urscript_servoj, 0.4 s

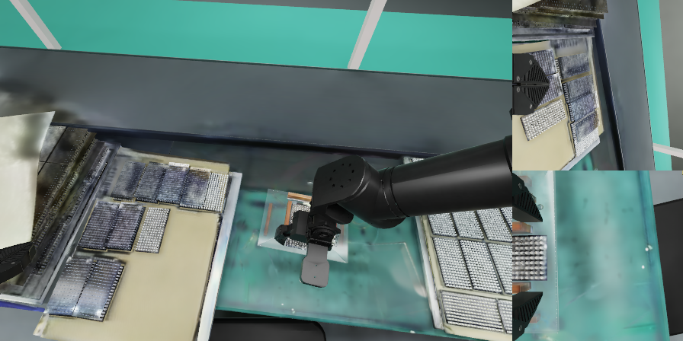R joints 49 -155 -27 -123 -12 -5 40, 331 -122 47, 0 0 -100, 20 98 0, 84. L joints 36 25 81 -146 25 65 -75, 265 453 232, 76 -31 -57, -37 -93 1, 0. Camera 163 -4 740, 50 1 -87, 1 -100 0
servoj([0.8504, -2.7104, -0.4753, -2.1497, -0.2162, -0.0793, 0.6954]) # right
rq_move(56) # right
servoj([0.6252, 0.4301, 1.4207, -2.5474, 0.4438, 1.1378, -1.3008]) # left
rq_move(255) # left

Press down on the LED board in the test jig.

servoj([0.8044, -2.6701, -0.4530, -2.1695, -0.2119, -0.0699, 0.7137]) # right
rq_move(55) # right
